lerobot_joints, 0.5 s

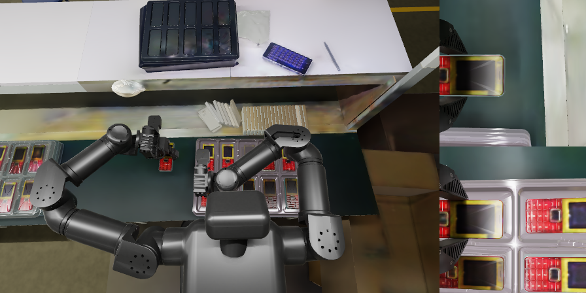R joints -88 -9 100 -129 -169 -36 -84, 208 82 105, 0 -1 -100, -4 -100 1, 55. L joints -121 70 -125 -114 167 48 68, 364 266 117, -1 -1 -100, -4 -100 1, 60. Camera 29 32 1144, 35 -1 -94, -3 -100 -1
{"right_j1.pos": -87.9, "right_j2.pos": -8.5, "right_j3.pos": 100.2, "right_j4.pos": -128.9, "right_j5.pos": -169.0, "right_j6.pos": -36.2, "right_j7.pos": -84.2, "right_grip.pos": 51, "left_j1.pos": -120.7, "left_j2.pos": 69.9, "left_j3.pos": -125.3, "left_j4.pos": -113.7, "left_j5.pos": 166.5, "left_j6.pos": 48.0, "left_j7.pos": 68.4, "left_grip.pos": 56}

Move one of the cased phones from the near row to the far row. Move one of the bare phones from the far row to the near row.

{"right_j1.pos": -87.3, "right_j2.pos": -8.0, "right_j3.pos": 101.1, "right_j4.pos": -128.3, "right_j5.pos": -168.5, "right_j6.pos": -36.6, "right_j7.pos": -83.5, "right_grip.pos": 40, "left_j1.pos": -120.7, "left_j2.pos": 69.7, "left_j3.pos": -125.3, "left_j4.pos": -113.4, "left_j5.pos": 166.4, "left_j6.pos": 48.2, "left_j7.pos": 68.3, "left_grip.pos": 40}
